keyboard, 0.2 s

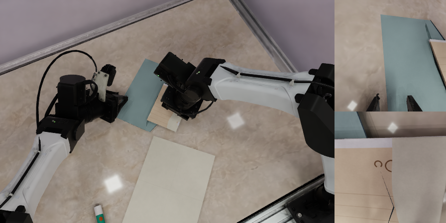R 29 744 300, -24 97 9, 87 26 -42, 35. L -130 739 331, 54 62 58, 83 -27 -49, 31. Camera 766, 1 93 36, 100 -1 0

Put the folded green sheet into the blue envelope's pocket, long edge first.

R> d9 r1 s4 l1 L> x1
